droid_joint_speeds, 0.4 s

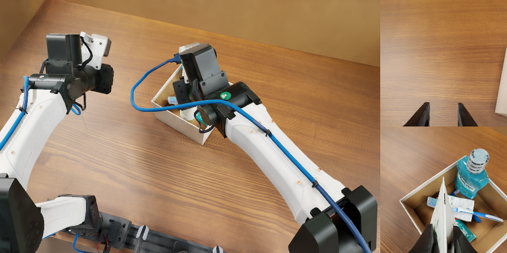R joints 46 100 87 -33 7 7, 361 81 238, 58 40 -71, 58 -82 1, 17. L joints 13 74 54 -27 8 9, 361 309 200, 70 2 -71, 3 -100 0, 26. Camera -17 -22 823, 41 11 -90, 27 -96 1

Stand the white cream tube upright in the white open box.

[0.00, 0.07, -0.32, 0.37, 0.00, 0.00, 0.99, 0.00, 0.00, 0.00, 0.00, 0.00, 0.00, 0.74]
